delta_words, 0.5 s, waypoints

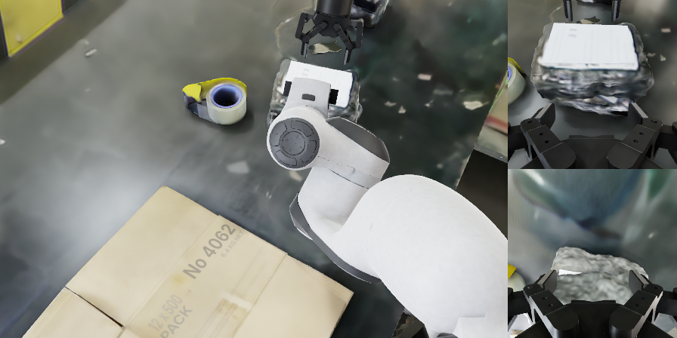R 164 763 819, -8 94 -34, 97 -1 -24, 85. L 111 742 608, 17 71 68, 97 0 -24, 85. Camera 876, 0 83 56, 100 0 0

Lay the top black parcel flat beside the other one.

R right 1 down 3 away 3 tipaway 0 L right 4 down 22 away 10 tipaway 0
